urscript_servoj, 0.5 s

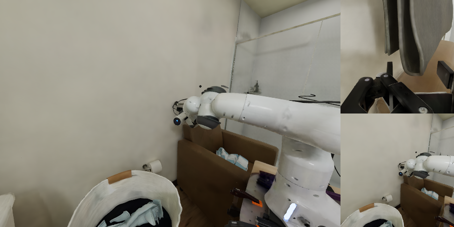R joints 11 82 -62 -68 -56 154 -45, 759 -476 152, 31 -95 -7, -95 -31 -1, 66. Camera 111 537 446, 65 -73 -22, -74 -67 1
servoj([0.1947, 1.4257, -1.0805, -1.1884, -0.9841, 2.6800, -0.7914])
rq_move(63)

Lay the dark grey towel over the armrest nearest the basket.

servoj([0.0659, 1.4531, -1.0649, -1.0734, -1.0350, 2.7155, -0.7918])
rq_move(65)
